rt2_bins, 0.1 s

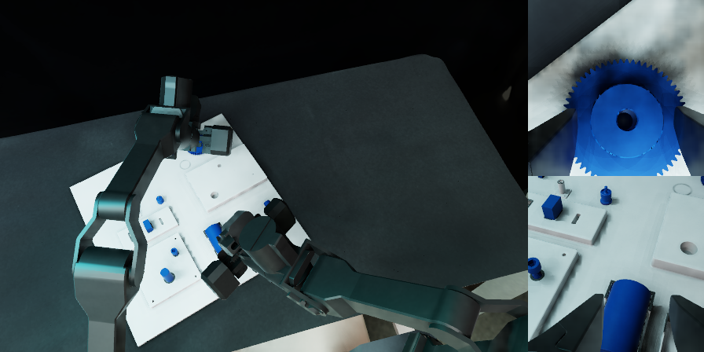R 296 12 103, 69 48 -55, 57 -82 1, 30. L 564 42 31, 47 -19 -86, -35 -94 1, 45. Camera 20 -1 807, 47 -10 -88, -23 -97 -2

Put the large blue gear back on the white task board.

0 128 128 128 128 128 128 166 128 128 128 129 128 128 132
